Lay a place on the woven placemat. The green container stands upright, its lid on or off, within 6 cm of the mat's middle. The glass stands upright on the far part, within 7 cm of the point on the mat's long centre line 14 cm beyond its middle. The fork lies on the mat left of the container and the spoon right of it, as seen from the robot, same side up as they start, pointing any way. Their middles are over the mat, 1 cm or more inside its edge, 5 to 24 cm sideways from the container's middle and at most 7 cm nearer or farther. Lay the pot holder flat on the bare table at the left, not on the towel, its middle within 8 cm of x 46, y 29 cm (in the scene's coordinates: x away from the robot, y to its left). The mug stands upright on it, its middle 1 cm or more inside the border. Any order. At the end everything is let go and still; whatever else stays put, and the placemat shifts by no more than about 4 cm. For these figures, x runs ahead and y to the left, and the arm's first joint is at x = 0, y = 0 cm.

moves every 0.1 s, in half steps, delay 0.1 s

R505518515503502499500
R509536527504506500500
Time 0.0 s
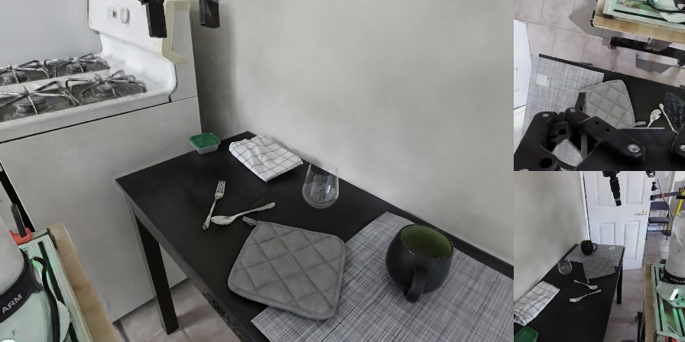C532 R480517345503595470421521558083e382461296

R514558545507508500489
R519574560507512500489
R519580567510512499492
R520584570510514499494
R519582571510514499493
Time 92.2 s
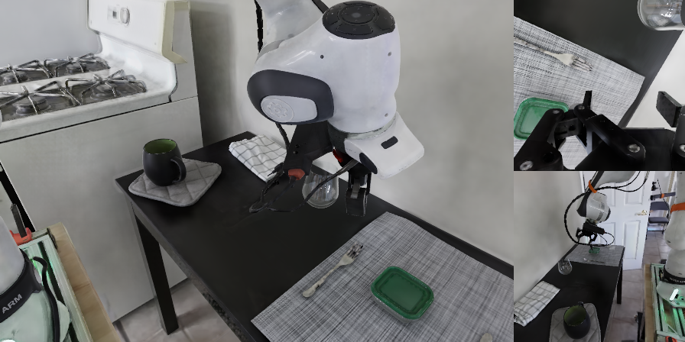C532 R550588370527590533531459586075e444462326

R470510580475480520500
R473514580474480522500
R477516578474480522500
R478518576472480522500
R480518575470480521500
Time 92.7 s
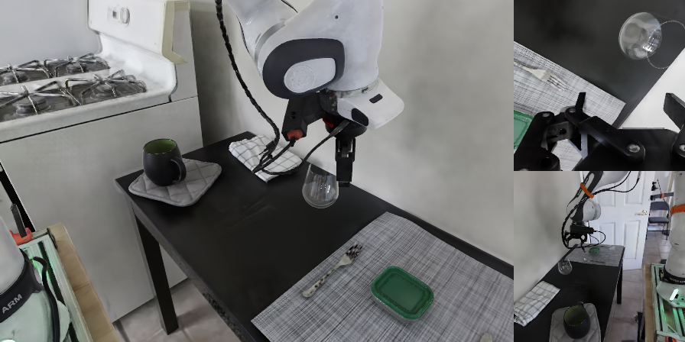C532 R546587390516596523519474595083e446464332

R484518570468480520500
R489516543475488517500
R492516531476490515500
R494516520477490514500
R494514517475492513500
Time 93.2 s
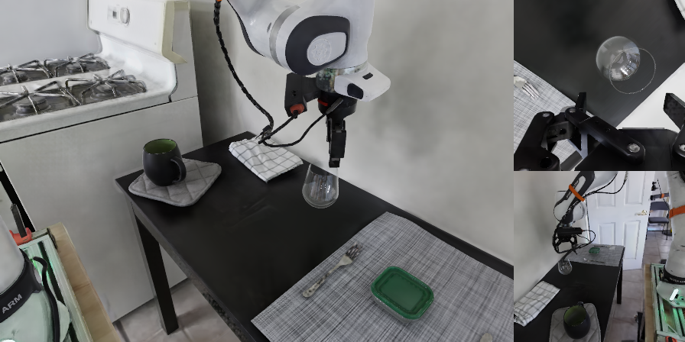C532 R543588405508599514509485598083e450468339

R492512516478492512500
R492510512479494510500
R493510503480496509500
R496510495480498509500
R495508490482498510500
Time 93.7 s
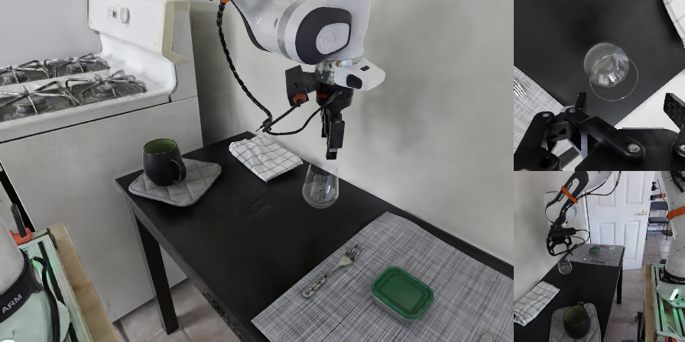C532 R543589412504600509504491600083e453471343

R496508488483498508500
R496508488483498508500
R494508487481498507500
R495508482484500506500
R495506478485502505500
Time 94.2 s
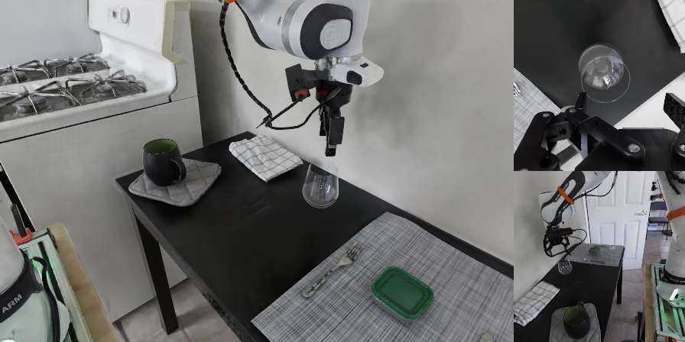C532 R542589416502600506501494600083e455473345

R497506472485502505500
R496506469485504505500
R496506469487504506500
R496506469487504506500
R495504475490502505500
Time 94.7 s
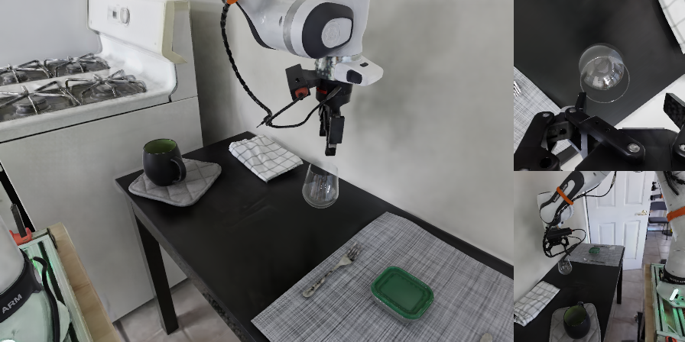C532 R542589414501600503502497600083e455474346

R496504483493502503500
R496502491
R498502496
hold
hold
